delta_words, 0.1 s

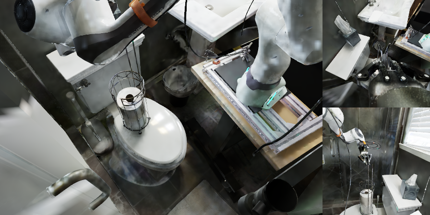R -154 491 568, 32 74 60, 88 1 -48, 26. Camera 1161, 0 85 53, 100 0 0

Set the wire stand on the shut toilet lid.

R down 4 near 2 tipleft 1 open 20
